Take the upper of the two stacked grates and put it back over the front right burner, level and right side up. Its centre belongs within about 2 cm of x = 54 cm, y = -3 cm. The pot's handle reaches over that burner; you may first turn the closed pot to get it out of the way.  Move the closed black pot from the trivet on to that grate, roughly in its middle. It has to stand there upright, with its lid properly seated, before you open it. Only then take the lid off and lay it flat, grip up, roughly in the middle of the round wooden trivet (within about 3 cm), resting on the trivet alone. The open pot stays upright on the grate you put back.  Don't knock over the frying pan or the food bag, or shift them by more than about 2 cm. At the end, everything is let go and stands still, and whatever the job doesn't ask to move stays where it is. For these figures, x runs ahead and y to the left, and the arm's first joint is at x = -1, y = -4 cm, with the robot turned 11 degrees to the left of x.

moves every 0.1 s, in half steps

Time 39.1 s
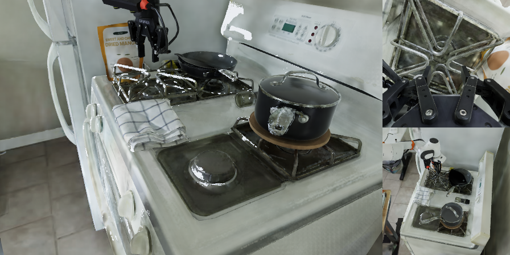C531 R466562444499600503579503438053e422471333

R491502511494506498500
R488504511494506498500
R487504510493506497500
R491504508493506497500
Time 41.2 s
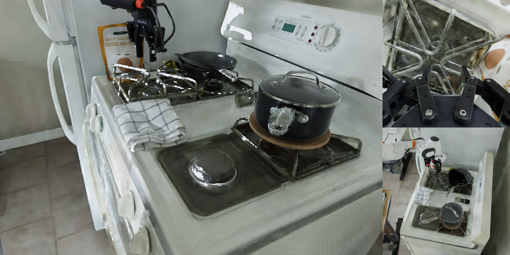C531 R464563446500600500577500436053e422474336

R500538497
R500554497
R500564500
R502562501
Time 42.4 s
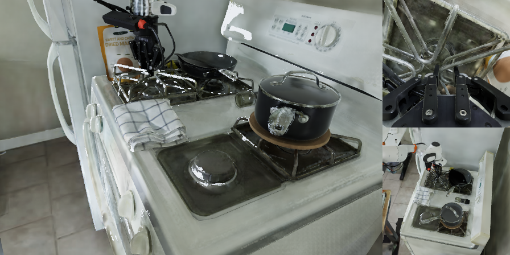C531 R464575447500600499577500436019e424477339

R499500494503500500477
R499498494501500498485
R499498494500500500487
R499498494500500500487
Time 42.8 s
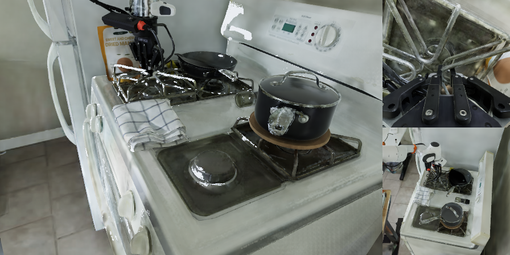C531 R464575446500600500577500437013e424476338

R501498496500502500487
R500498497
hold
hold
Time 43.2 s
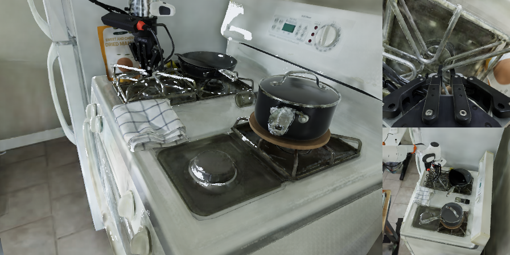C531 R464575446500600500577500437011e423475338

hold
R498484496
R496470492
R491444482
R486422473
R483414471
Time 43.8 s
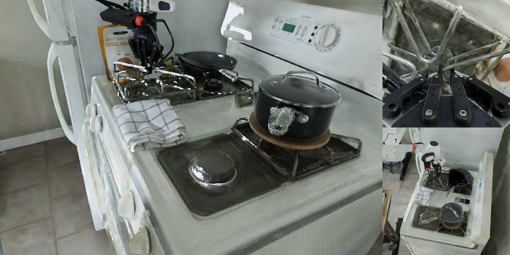C531 R464571444501600500576499436011e422473336

R480416471
R479438481
R482462488
R484478497501496506490
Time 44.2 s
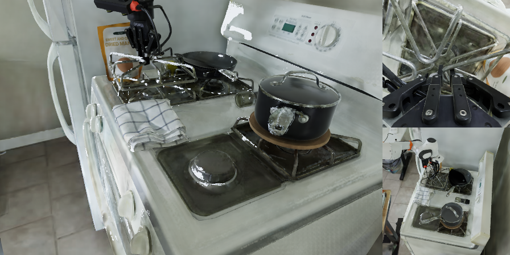C531 R463563440502600500576498435011e420470332

R486486502501496506490
R489484504501496506490
R489482507501496506490
R491480505501496506490
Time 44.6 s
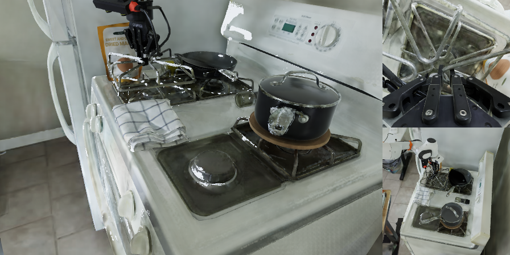C531 R462563440501600499576499435011e420469331

R494482508
R498488506
R501494506
hold
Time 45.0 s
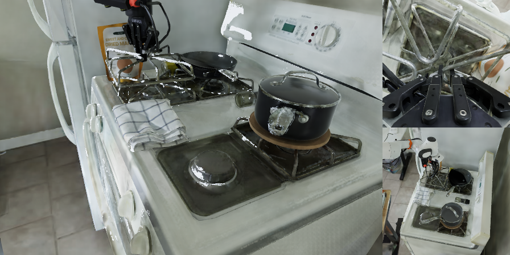C531 R462561440500600500577500436011e420469331

R500504503
R500506503
R500506503
R502506504
R502506504
R502504504
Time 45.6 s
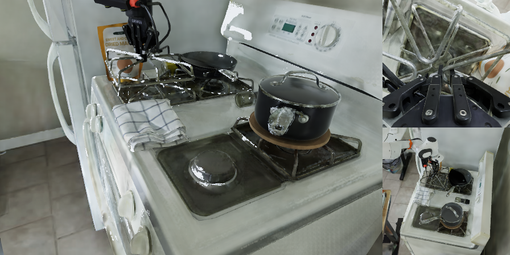C531 R462561440499600499577500437011e420469331

R502502504
hold
hold
hold
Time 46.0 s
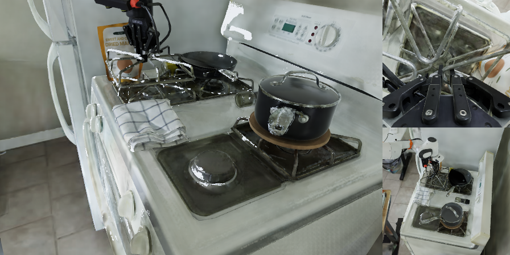C531 R462562441499600500577500436011e420469331

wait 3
R508500483
R518502465
R530502440501498498490
R536502416501496498490
R537498406501494498490
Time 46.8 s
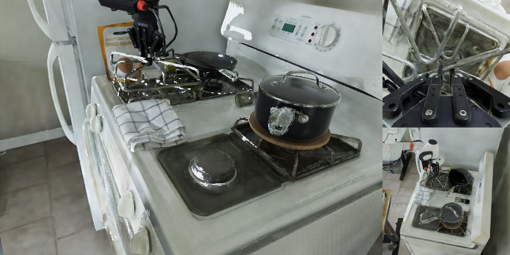C531 R467563435499600499578500437011e421468329

R537496399503494497490
R536494398503496497490
R535496395503496497490
R522496418
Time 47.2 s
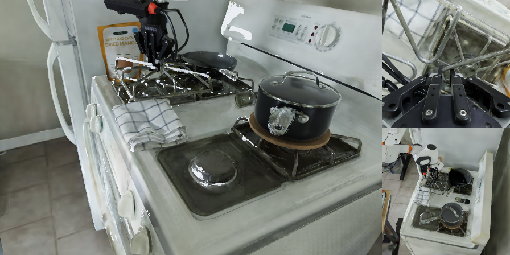C531 R474563423498600498579500439011e420464323

R524496416504496495490
R525496415505496497490
R529498406505498497490
R524496422
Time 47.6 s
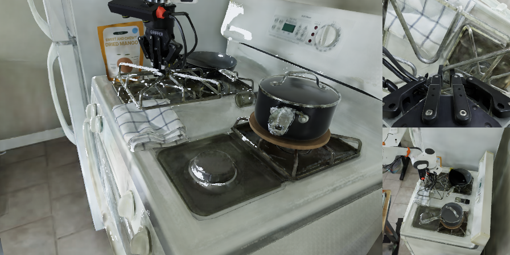C531 R479563412498600498580501440011e418461317

R527496419
R526496416
R531496410
R523496426
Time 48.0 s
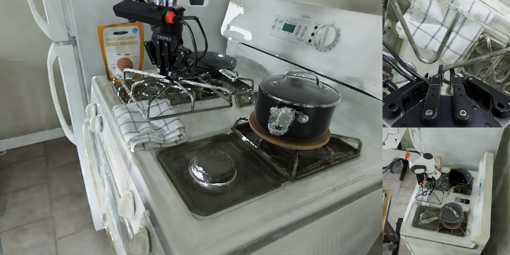C531 R484563402498600498580501440011e416459313

R526496423
R525496420
R530496411
R522496428
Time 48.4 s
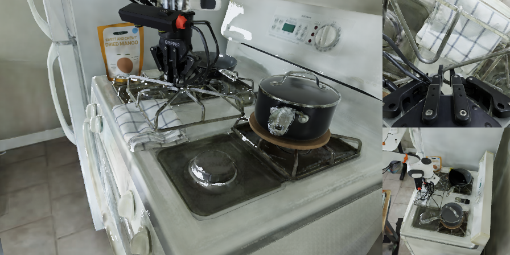C531 R490564391498600498580501440011e415458309

R524494425
R526496423
R532496413
R524496432
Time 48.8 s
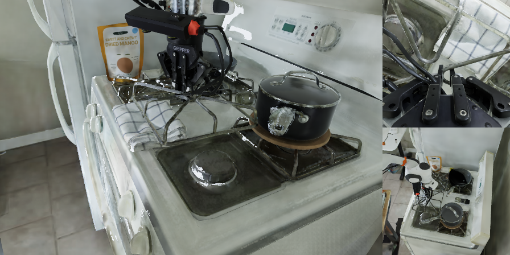C531 R495564381498600498580501440011e414457305

R525496428
R526496426504498495490
R531496417504498495490
R524494432504498495490
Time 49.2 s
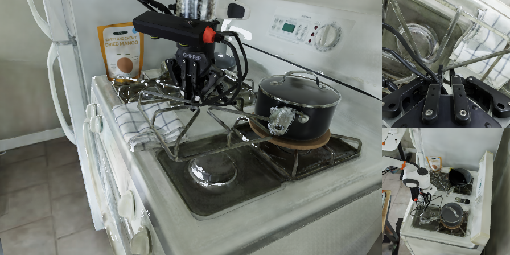C531 R500564370498600498580501440011e413456303

R525502430504500495490
R528510430504500495490
R532516425504498495490
R525538443504498495490
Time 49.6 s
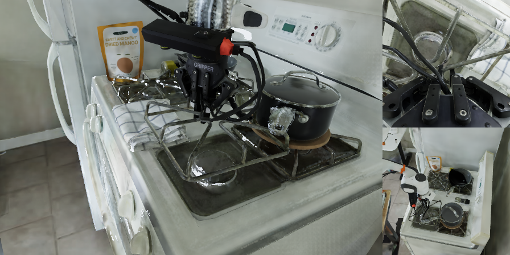C531 R505566361498600498580501440011e414456301

R516552464504500495490
R508562486
R505558497
R507550501
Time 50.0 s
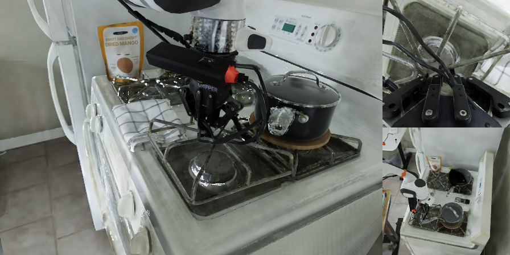C531 R507574358498600499580501440011e416457302

R507540501
R507530501
R506524499
R506520499
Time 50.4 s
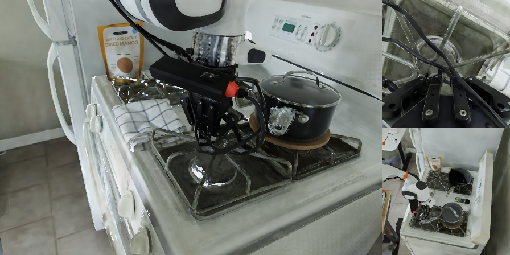C531 R508579358498600498580501440011e419458304

R504516498
R504516498
R504518498
R503516497
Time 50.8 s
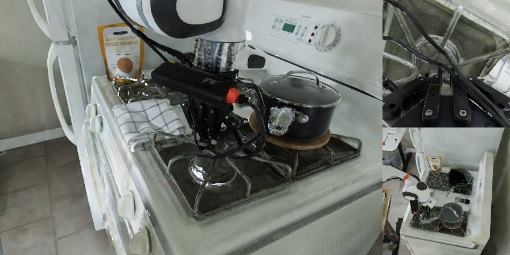C531 R508581358498600499580501440011e420459305

R503512497
R498508496
R498508496
R498508496
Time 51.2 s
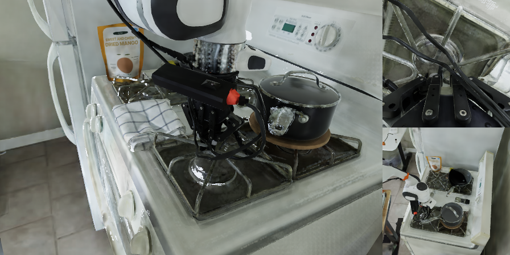C531 R509582359499600499580500440011e421459305

R498508496
R497506495
R498504496
R498502496
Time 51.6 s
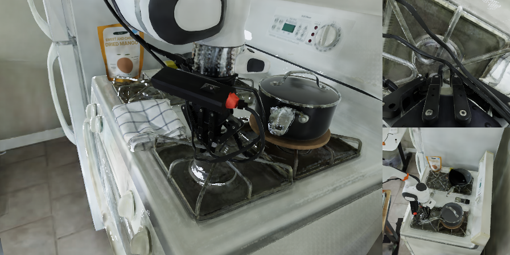C531 R509583358499600500580500440011e421459305

R498500496
R497498497
R496498499
R496498499
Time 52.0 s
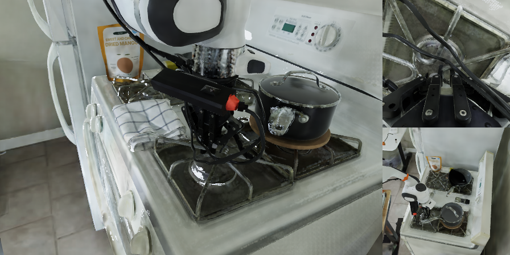C531 R509583358500600500580500440011e421459305

R494496501
R496498502
R496498502
R499498502
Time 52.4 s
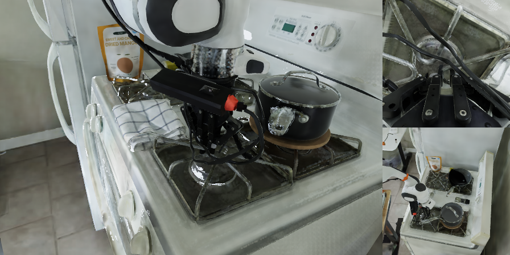C531 R509583358500600500580500440011e420458304

hold
hold
R500498500500500500540
R500498500500500500540
R500498500500500500539
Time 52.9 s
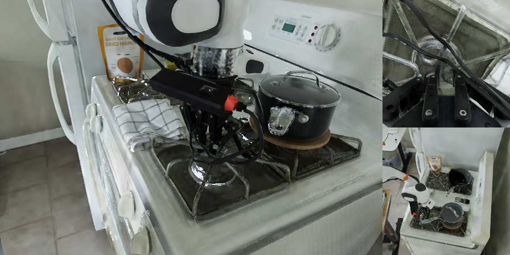C531 R509583358500600500580500440024e420458304

R500496500500500500530
R500500500500500500522
R497508497499500502514
R497512497497500503505
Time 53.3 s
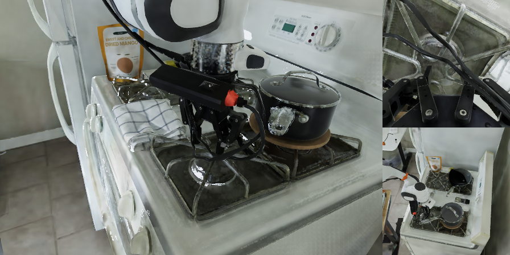C531 R509581358501600501580500440050e419458304

R497512497
R498510499
R500508500
R502506501
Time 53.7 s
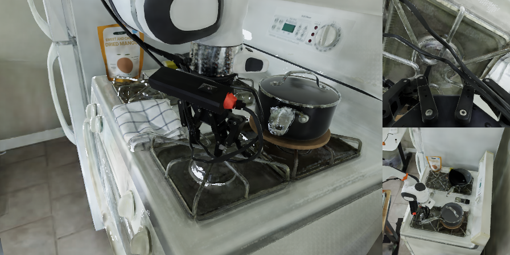C531 R508582358500600500580500440050e420458304

R503504503
R503500503
R505498504
R505480504
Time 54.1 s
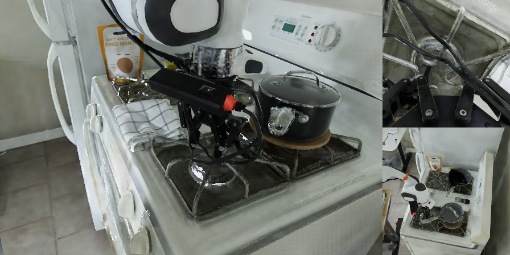C531 R508583358499600500580500440050e420458304

R503464503
R507428501501498498500
R508398499503498497500
R525374492512492492500
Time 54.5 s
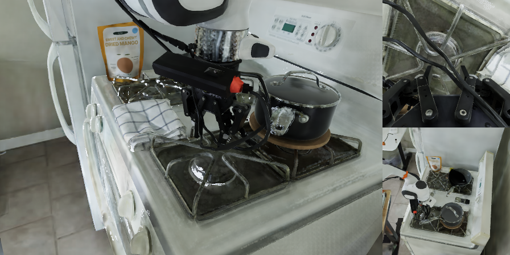C531 R510577359499600500580501440050e419458303

R540362486517486488500
R556366478525482484504
R568372473528480484500
R575400473525482484505
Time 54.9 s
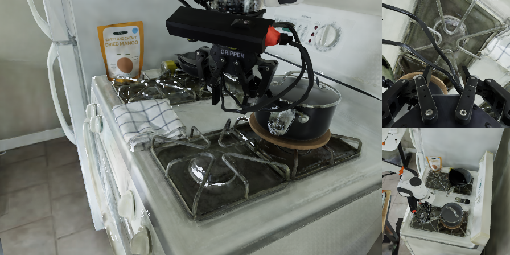C531 R519554357507599513585500448054e413455298

R578424473520484488500
R576446479516486490500
R572470484511490493500
R568490488507492498500
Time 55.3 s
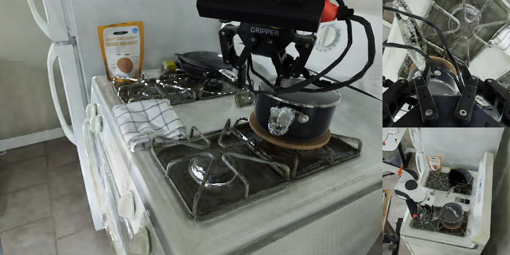C531 R529545354512597521588500453055e414455296

R562502490504494498500
R556506491
R547506492
R539502493
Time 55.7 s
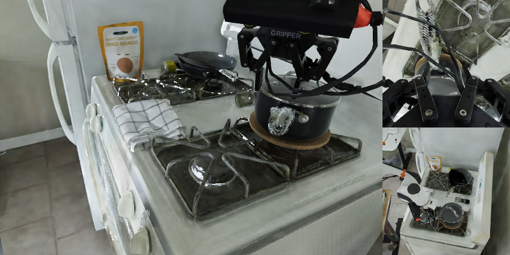C531 R536546353512597522589500454055e418457299

R533502493
R529500493
R527502491
R527502491
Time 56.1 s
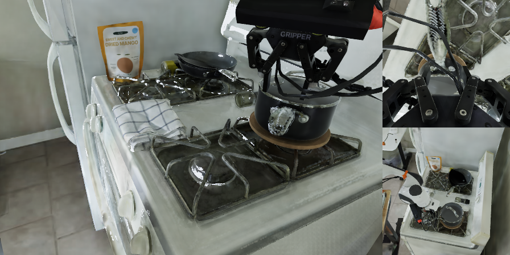C531 R539546353512597522589500454055e421458300

R526502490
R522502492
R516502493
R511502493
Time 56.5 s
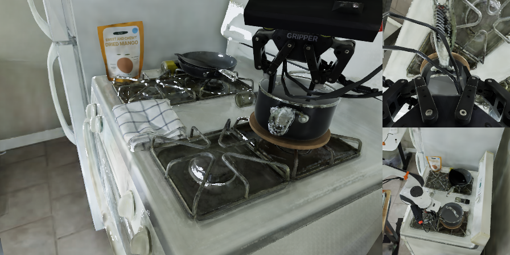C531 R542546353512597522589500454055e423459300

R508500493
R508500493
R505500494
R504500495
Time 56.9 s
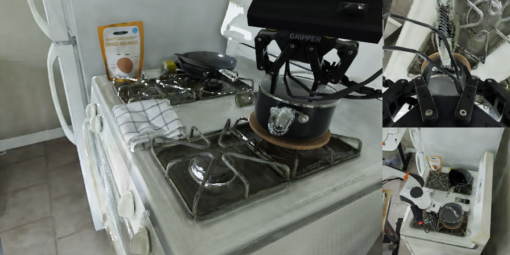C531 R542546352512597523589500455055e423459300

hold
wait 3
R501516506
R502532510
R507560516
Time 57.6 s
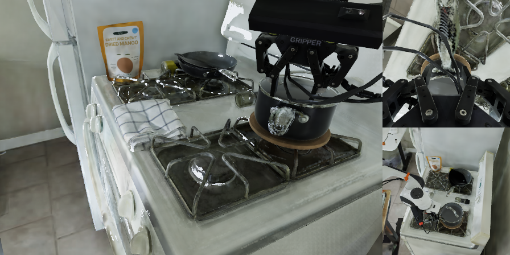C531 R542548352511597523589501455055e424459301

R511580522
R511572522
R509568520
R507558521
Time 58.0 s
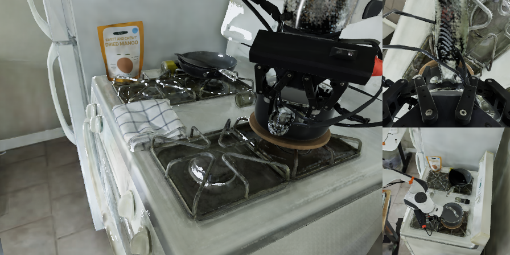C531 R544559354510597522589502455055e429462304

R503550518
R503544515
R501530511
R498516509
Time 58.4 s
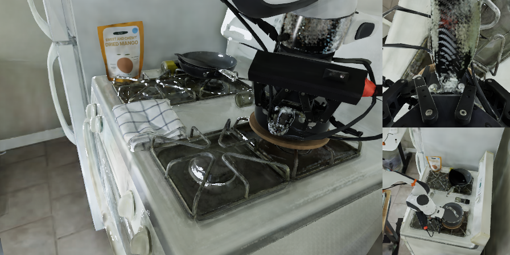C531 R545565356510597522589502455055e432463305

R498506506501500496460
R497500507501500496460
R497500507501500496460
R497500507501500496460
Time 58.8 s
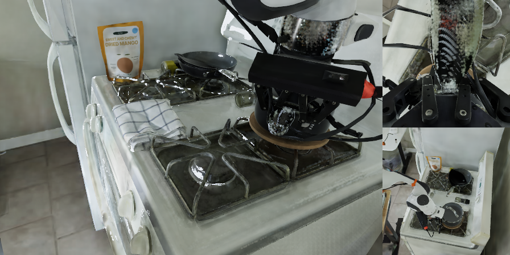C531 R545566356510597523589501455031e432464306

R496500505501500496465
R494502501501502498474
R494500498501502498479
R494500498501502498479
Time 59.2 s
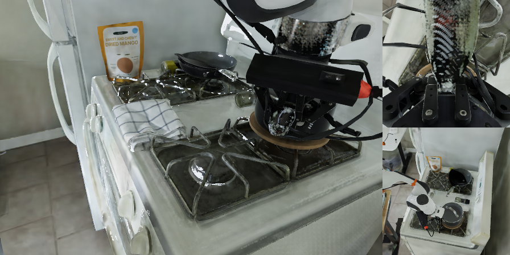C531 R545566357511597523589500455021e431463306

R496500499500500500479
R497500497
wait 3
R497484497500500500490
R497470497503500500490
R497458497
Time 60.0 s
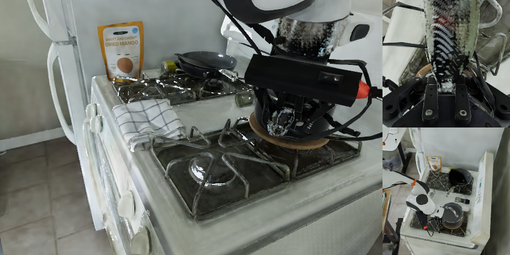C531 R545566357512597523589500455022e431463305

R498446499504500498490
R500448500
R503450500
R504454501
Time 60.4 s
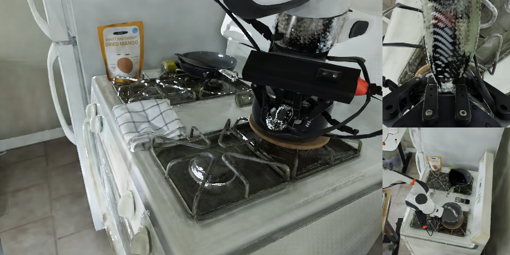C531 R544564356511597524589501455022e430462305

R507456501
R510458500
R512466502
R510478503
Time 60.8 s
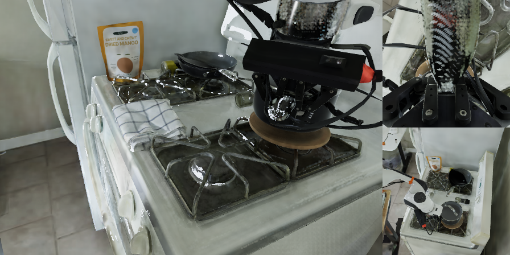C531 R544559356512596525589500455022e428461304

R509492505
R507502503
R506508502
R506508502
R506508502
